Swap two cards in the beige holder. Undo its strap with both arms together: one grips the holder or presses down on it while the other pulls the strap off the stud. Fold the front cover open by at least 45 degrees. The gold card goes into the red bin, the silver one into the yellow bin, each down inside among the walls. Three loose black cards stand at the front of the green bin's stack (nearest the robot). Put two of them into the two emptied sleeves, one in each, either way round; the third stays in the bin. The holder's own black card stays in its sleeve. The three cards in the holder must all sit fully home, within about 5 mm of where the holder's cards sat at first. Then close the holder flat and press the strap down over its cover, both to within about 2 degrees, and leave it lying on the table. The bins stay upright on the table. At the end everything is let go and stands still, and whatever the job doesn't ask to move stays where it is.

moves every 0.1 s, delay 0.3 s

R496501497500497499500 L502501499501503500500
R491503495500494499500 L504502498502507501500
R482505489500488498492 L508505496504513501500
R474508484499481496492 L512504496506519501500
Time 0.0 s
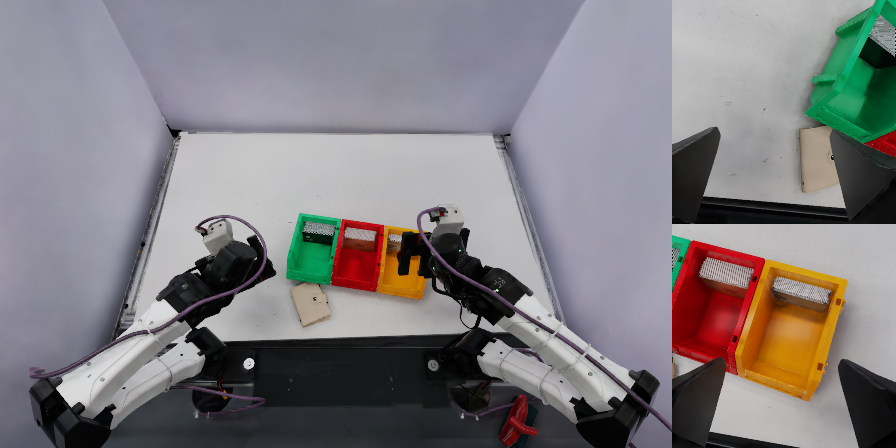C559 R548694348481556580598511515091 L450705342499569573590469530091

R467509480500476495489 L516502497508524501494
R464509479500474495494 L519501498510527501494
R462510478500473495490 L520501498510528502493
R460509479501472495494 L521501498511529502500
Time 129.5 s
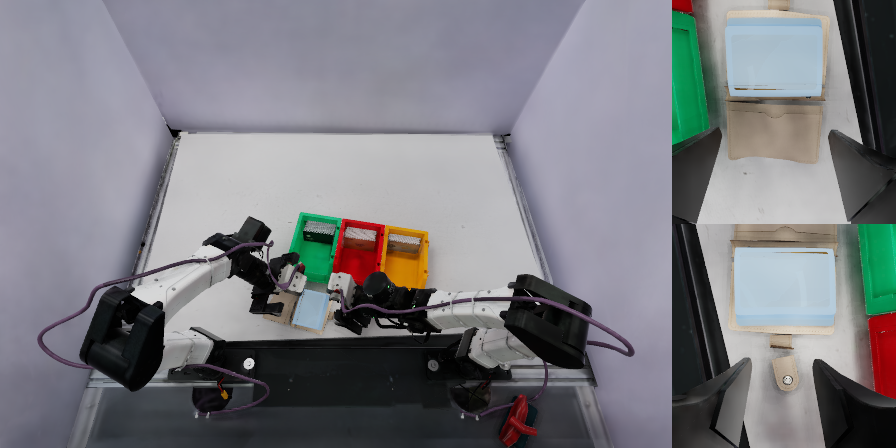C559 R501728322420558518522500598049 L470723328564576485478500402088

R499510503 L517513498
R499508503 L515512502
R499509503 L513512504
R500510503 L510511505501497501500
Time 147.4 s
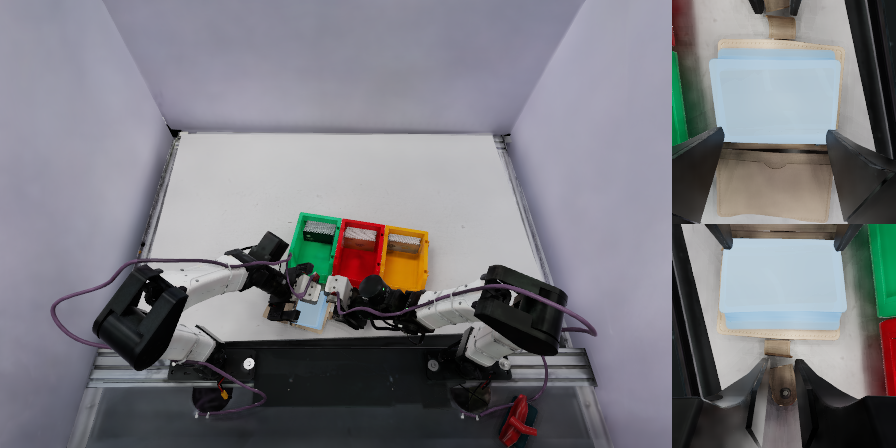C559 R500735323421559518522500597020 L479734327566573485478501402084

hold
L499498500
L499496500
L498495499499500500505
L498493499499500500505
L499493499
L500492499
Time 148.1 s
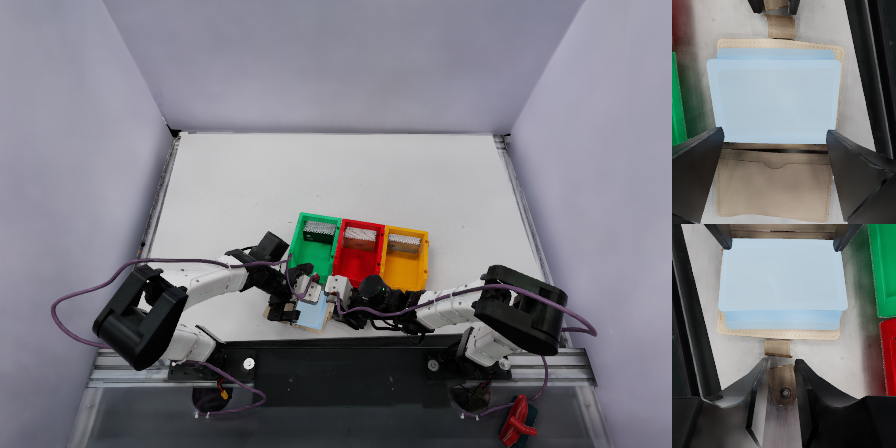C559 R500735323421559518522500597019 L479735327566574485478501402085

L501491502
L501491502
L502491502
L502491502
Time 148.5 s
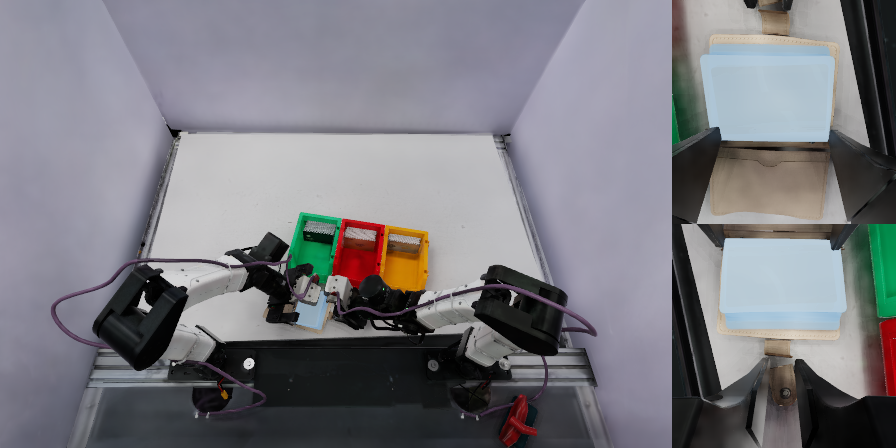C559 R500735323421559518522500597019 L478735326565574484478499402088

L502492502
L502493502
L503495503
L503496502
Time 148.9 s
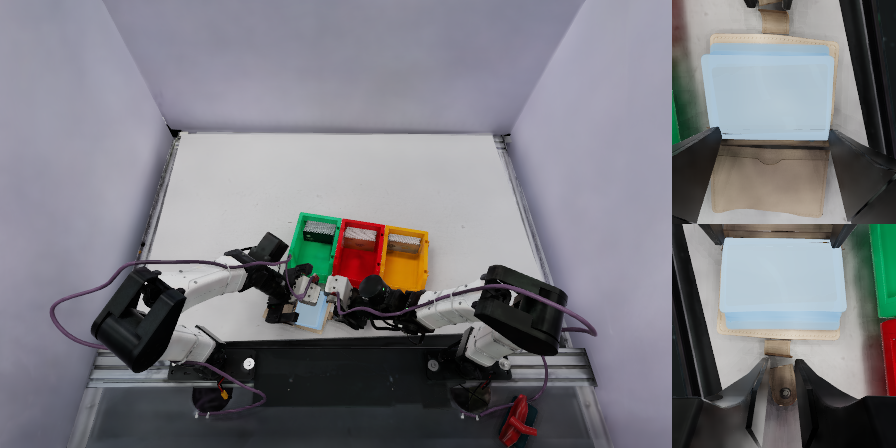C559 R500735323421559518522500598019 L478734326565575485478499402089

L504496502
L504497502
L504497502
L504497503
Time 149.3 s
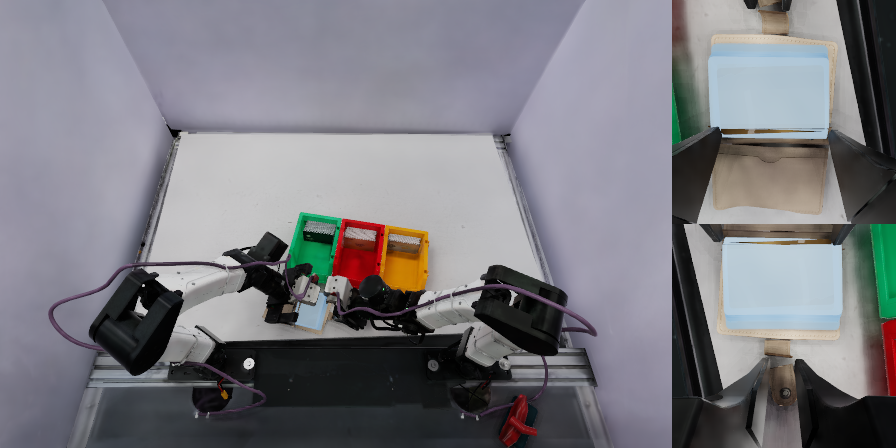C559 R499735323421559518522500598019 L477734326565575484478499402089

L503498503
L502499503
L501500502
L501500502
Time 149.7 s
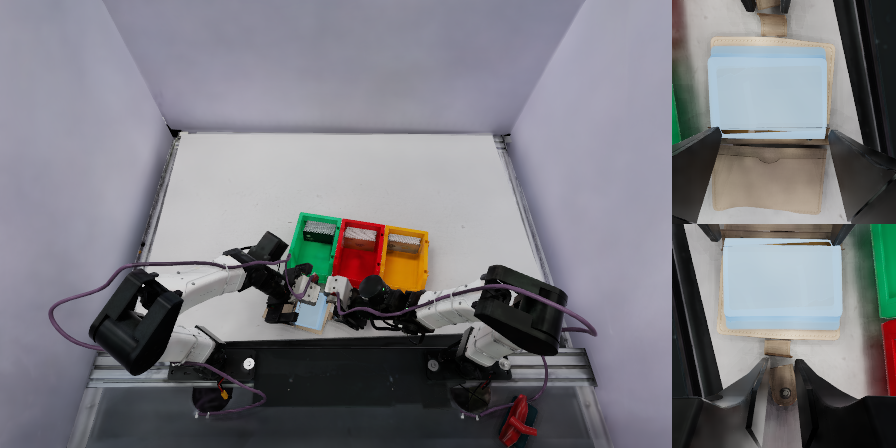C559 R499735323421559518522500598019 L478733326565574484478498403089

L501500502
L501500502
hold
hold
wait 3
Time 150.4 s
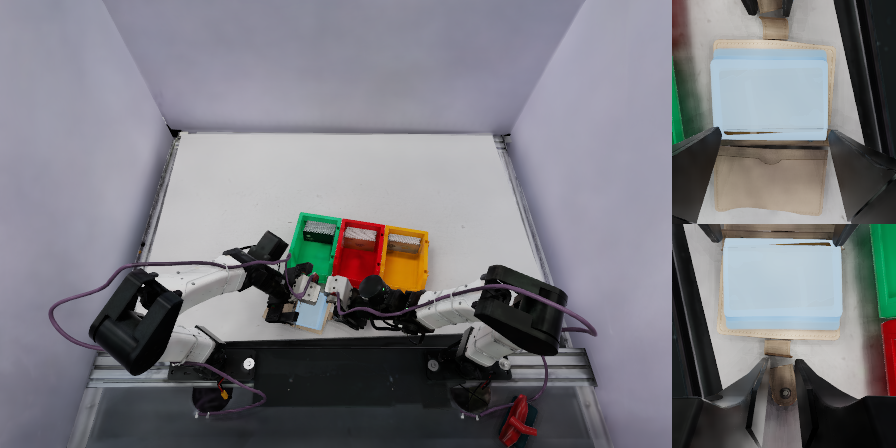C559 R499735323421559518522500598019 L478733326566574484478499403089

hold
L499502500
L499503500
L499504499
L499505499
L499506498
L498507497
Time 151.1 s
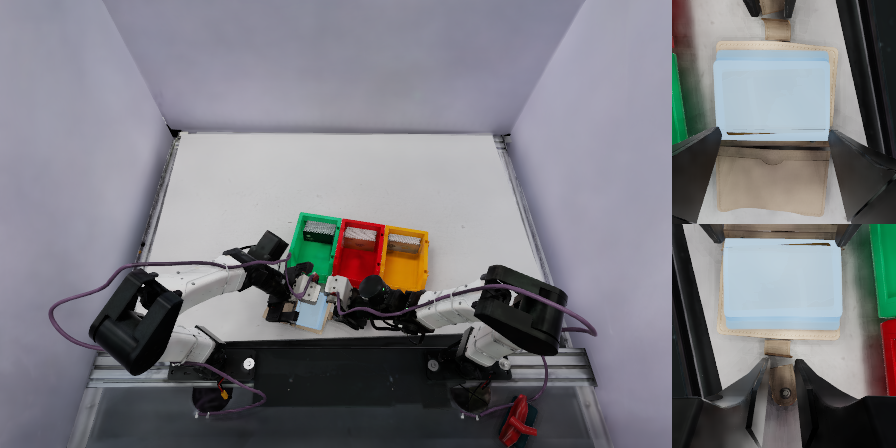C559 R500735323421559518522500598019 L479733326566573485477500403089

L497508496
L497509496
L496509495
L496509494498500502500
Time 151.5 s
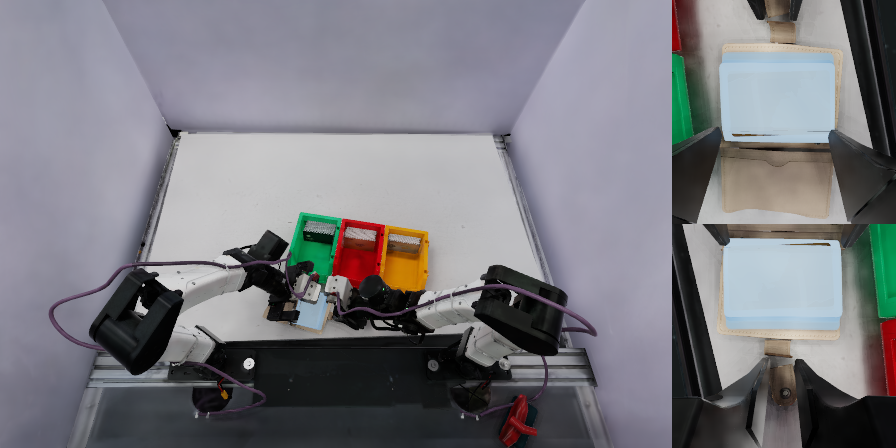C559 R500735323421559518522500598019 L479733327567573486477502403089

L496508494498500502500
L495508494498500502500
L495508493497500502500
L495507493497500502500
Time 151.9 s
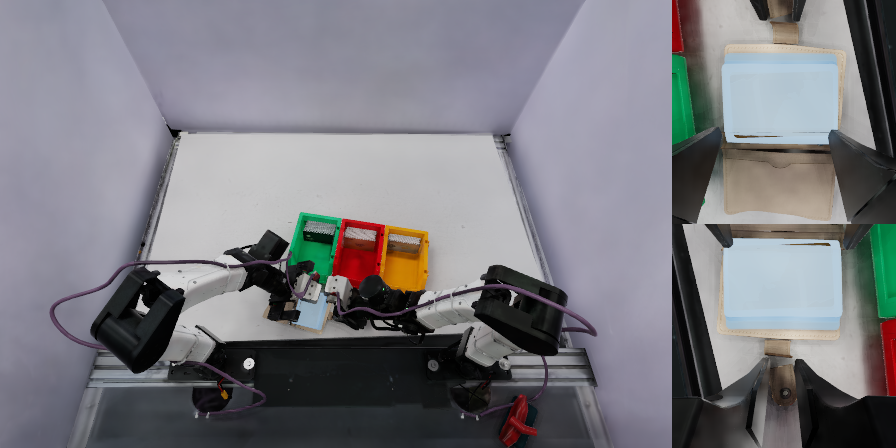C559 R500735323421559518522500598019 L480733328567573486477502403089

L496506494
L498503497
L499501498
hold
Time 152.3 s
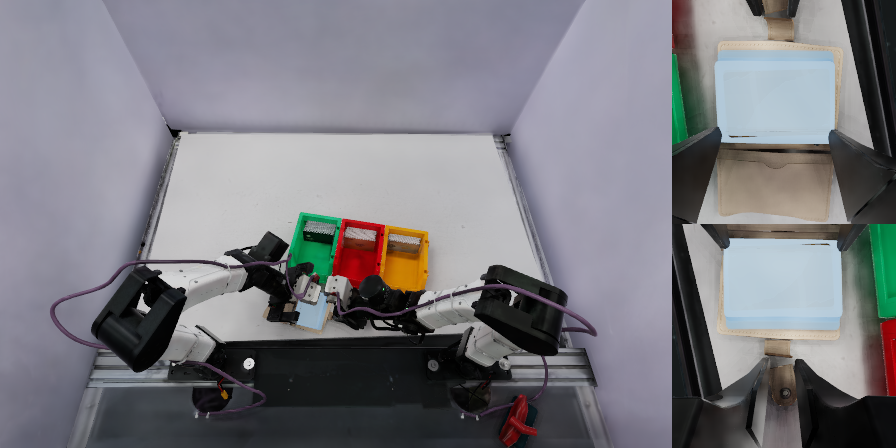C559 R500735323421559518522500598019 L479734327566573485477501403089

hold
hold
hold
L500500499
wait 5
L500500500500499501495
L500500500500499500495
L500500500500499500494
L500500500500500500494
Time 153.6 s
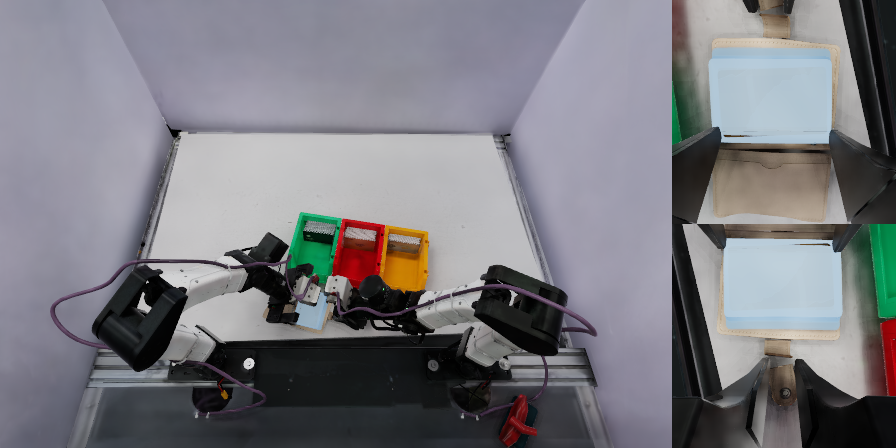C559 R500735323421559518522500598019 L478735326566574484477500403088

L500500500500500500495
L500500500500500500495
L500500500500500500507
hold
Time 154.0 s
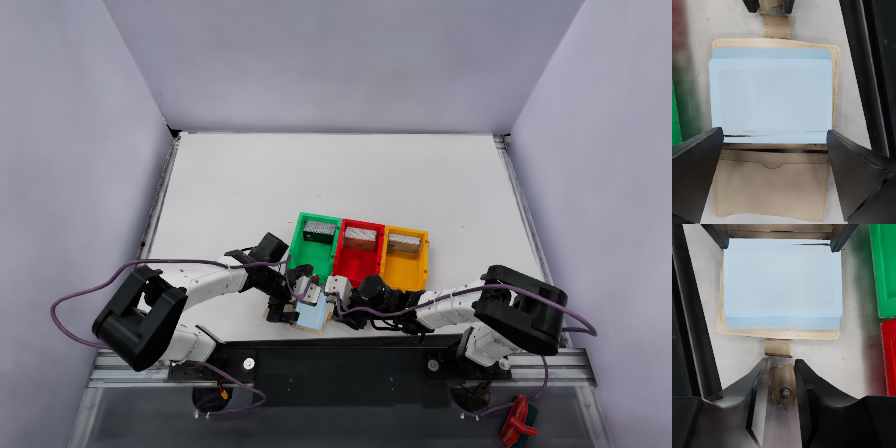C559 R500735323421559518522500598019 L478735326566574485477500403084

hold
hold
hold
hold
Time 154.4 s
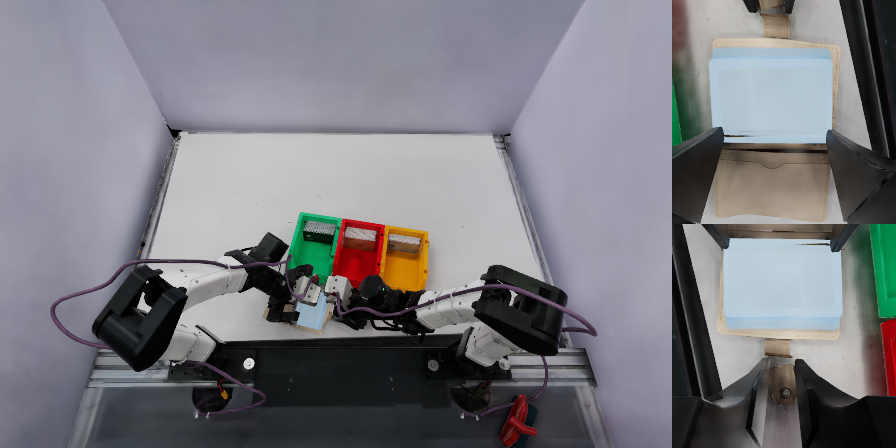C559 R500735323421559518522500598019 L478735326566574485477500403084

L498500501
L496499501
L494499501
L492498501
L490498501
L488499501
L491498500500501500508
L491498500
L500500500500500500500
L500500500
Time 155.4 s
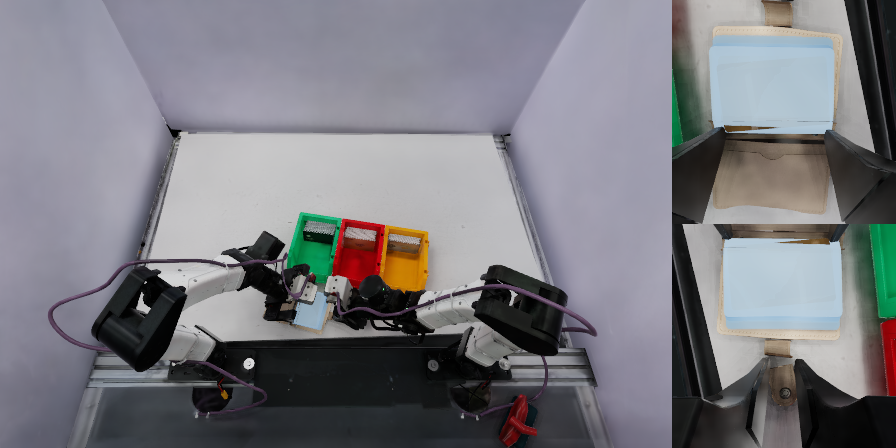C559 R500735323421559518522500598019 L476735327566574485478499402081

hold
hold
hold
hold
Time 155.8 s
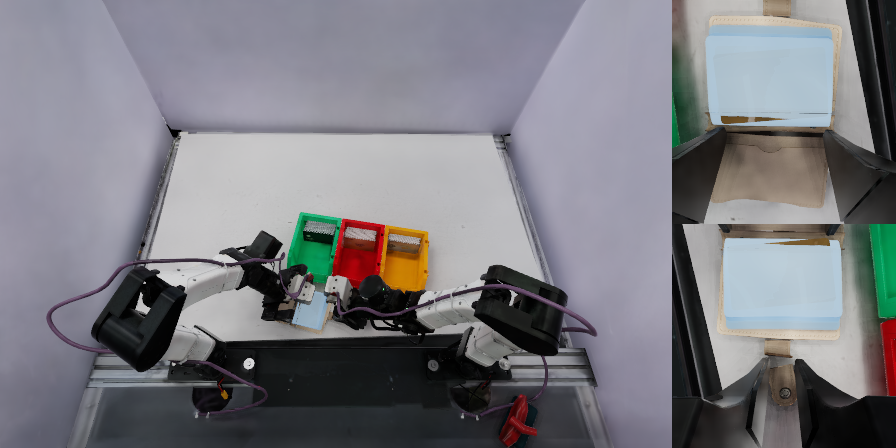C559 R500735323421559518522500598019 L475735327565574485479499402080

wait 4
L501496501
L501494501
L503492499500500499507
L505492497
L506493495499500498500
L508494494498501498507
L506496495
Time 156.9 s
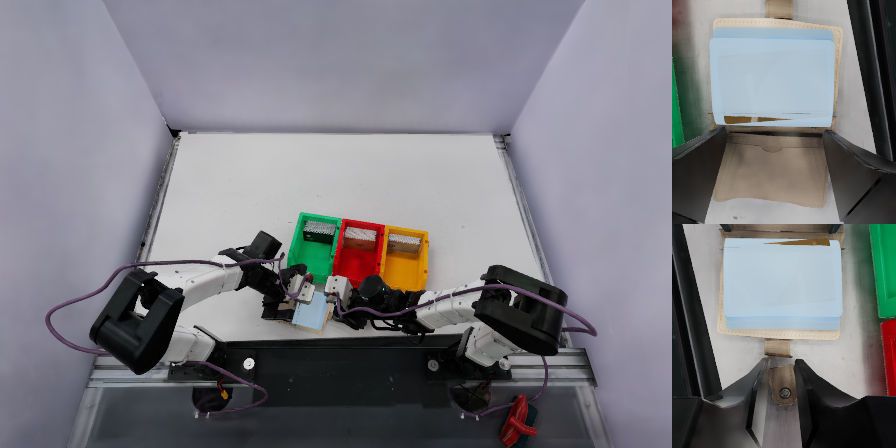C559 R500735323421559518522500598019 L475734327566574486479501402077

L507497494498501498500
L509497494499500497507
L508497495500500497500
L507497497500500497500
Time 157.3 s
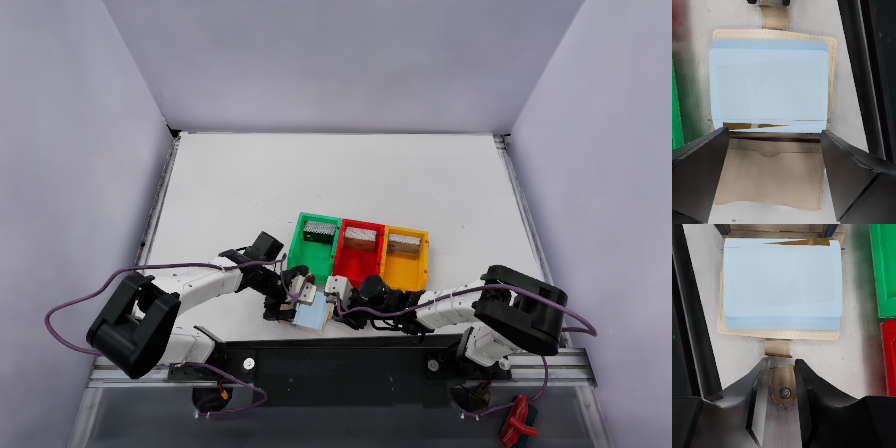C559 R500735323421559518522500598019 L476733326566573485478500402075

L505497501500500497507
L504497501
L503498500
L503498500500501499507
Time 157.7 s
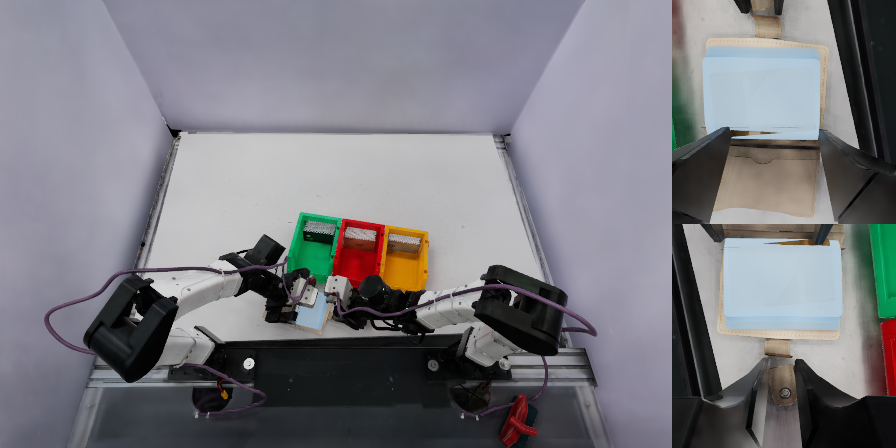C559 R500735323421559518522500598019 L478733324567572485479500402072

L502499501
L502499501
L502499501500500499507
hold
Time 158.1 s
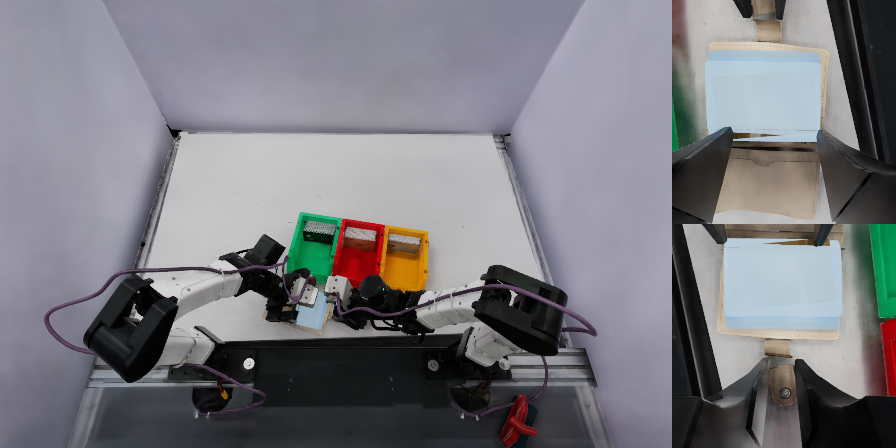C559 R500735323421559518522500598019 L478733324568572485478500402067

hold
L500500500500500500507
hold
hold
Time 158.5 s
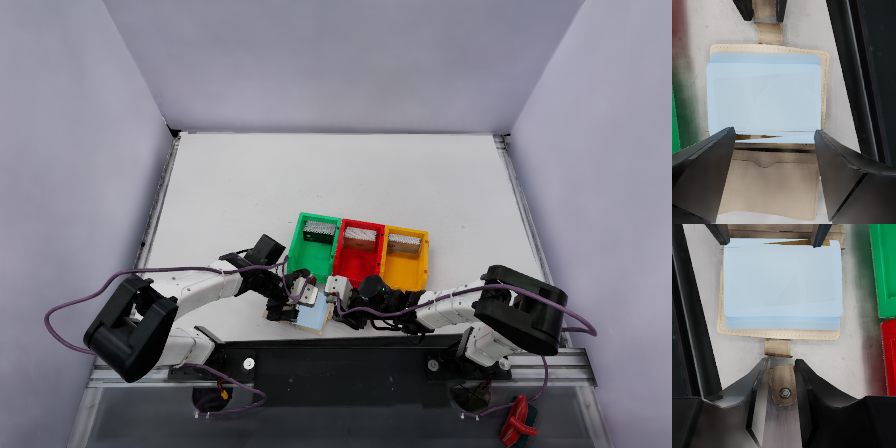C559 R500735323421559518522500598019 L479732325569571485478500402065

L500500500500500500507
hold
hold
L500500500500500500507
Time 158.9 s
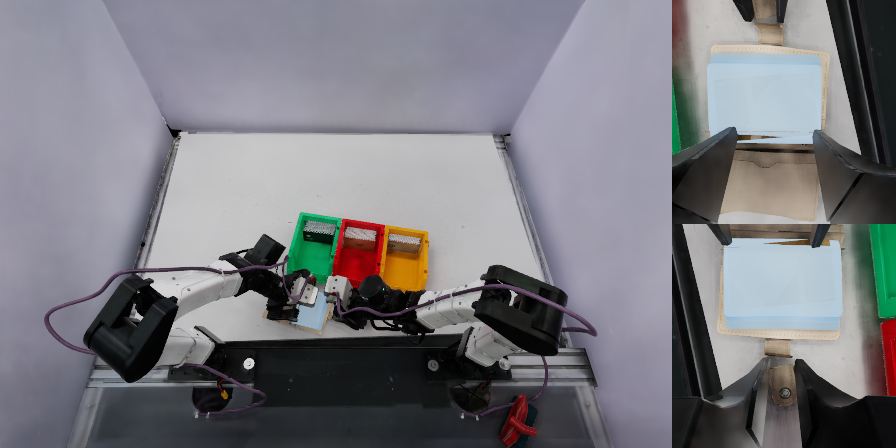C559 R500735323421559518522500598019 L479732325569571485478500402062

hold
hold
L500500500500500501507
hold
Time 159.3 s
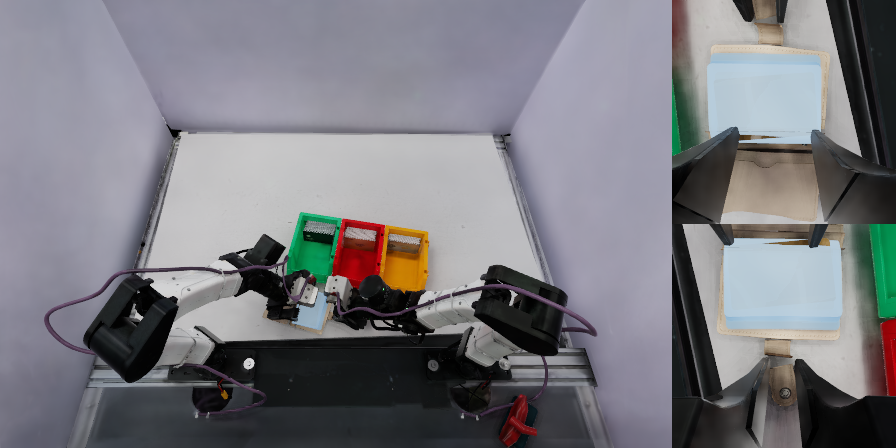C559 R500735323421559518522500598019 L479732325569571485478500402058

hold
L500500501500500500507
hold
hold
